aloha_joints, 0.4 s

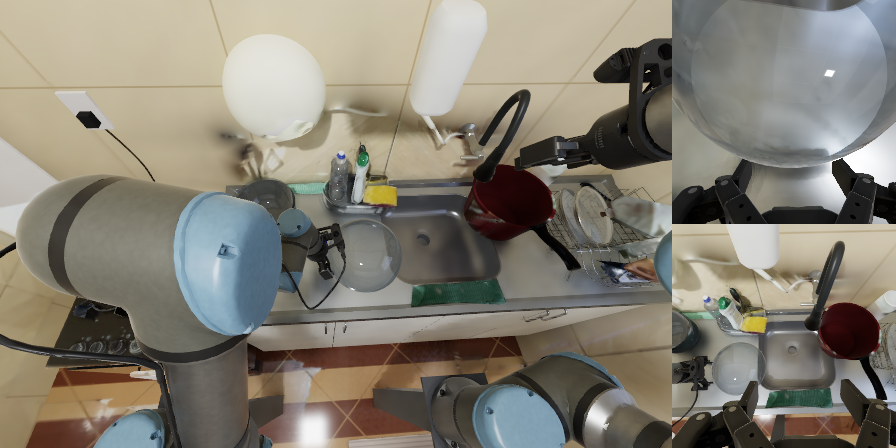R joints -74 -55 -111 -78 82 14, 379 -379 526, 49 -2 -87, -1 -100 2, 88. L joints -105 -123 -127 -12 76 63, 433 -17 15, 6 -30 -95, -98 -19 0, 88. Camera 76 1 852, 52 -5 -85, -6 -100 3
[-1.835, -2.145, -2.208, -0.216, 1.322, 1.098, 1.00, -1.289, -0.952, -1.929, -1.356, 1.432, 0.244, 1.00]

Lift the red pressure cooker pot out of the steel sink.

[-1.858, -2.151, -2.194, -0.220, 1.324, 1.074, 1.00, -1.289, -0.952, -1.929, -1.356, 1.432, 0.244, 1.00]
